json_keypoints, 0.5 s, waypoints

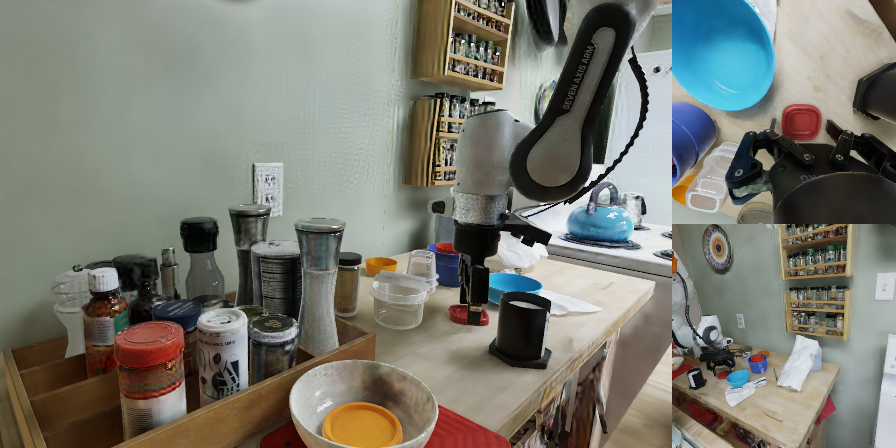R 388 146 8, 0 0 -100, -63 78 0, 88. Camera 42 780 292, 73 -66 -19, -66 -75 3
{"arm": {"points": [388.3, 146.6, 128.3, 421.9, 104.3, 8.4, 354.3, 188.0, 8.2]}}

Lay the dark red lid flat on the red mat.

{"arm": {"points": [387.9, 146.0, 128.7, 408.7, 119.8, 8.6, 365.6, 172.0, 8.8]}}
